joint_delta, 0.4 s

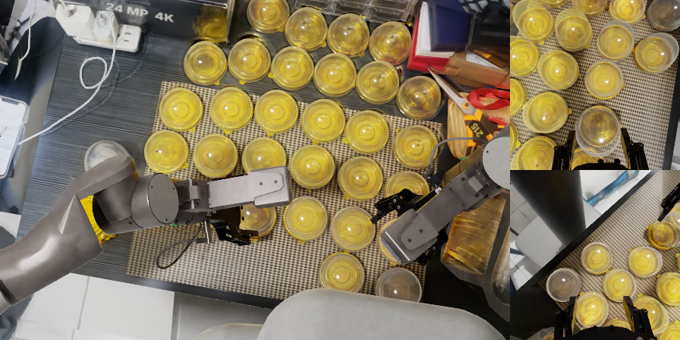R joints 70 61 -99 -115 13 4 63, 219 -119 103, -32 38 -87, 77 64 0, 64. L joints -12 58 53 -126 -12 46 -34, 250 90 53, 9 -49 -87, -98 -18 0, 60. Camera 93 69 1116, 20 1 -98, 6 -100 0

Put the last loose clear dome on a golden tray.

R506499492500503500497501 L503495505510505493504498
